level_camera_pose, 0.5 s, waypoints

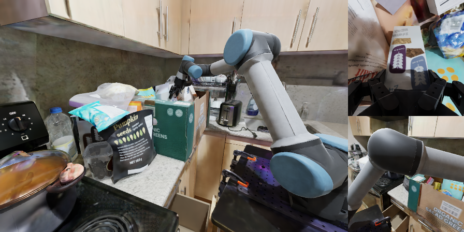R -4 191 1054, -35 92 20, -50 0 -87, 78. Camera 885, 0 31 95, 100 -1 0
R499548514465592520450500413078

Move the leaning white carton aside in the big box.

R502555512472595517447500415051
